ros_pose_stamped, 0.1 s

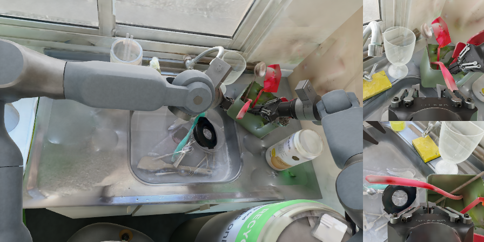R 642 -261 102, 19 49 -85, 94 -35 1, 3. L 592 -137 190, 55 -46 -70, -46 -86 21, 35. Camera 128 53 834, 46 -10 -88, 26 -94 24
right_pose: {position: {x: 0.6415, y: -0.2612, z: 0.1025}, orientation: {x: -0.789, y: -0.549, z: -0.229, w: 0.152}}
right_gripper: {position: 0.0030}
left_pose: {position: {x: 0.5920, y: -0.1374, z: 0.1898}, orientation: {x: 0.903, y: -0.185, z: 0.341, w: 0.186}}
left_gripper: {position: 0.0352}

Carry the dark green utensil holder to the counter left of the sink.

right_pose: {position: {x: 0.6309, y: -0.2567, z: 0.1015}, orientation: {x: -0.773, y: -0.573, z: -0.220, w: 0.162}}
right_gripper: {position: 0.0000}
left_pose: {position: {x: 0.6225, y: -0.1634, z: 0.1720}, orientation: {x: 0.904, y: -0.179, z: 0.342, w: 0.183}}
left_gripper: {position: 0.0342}
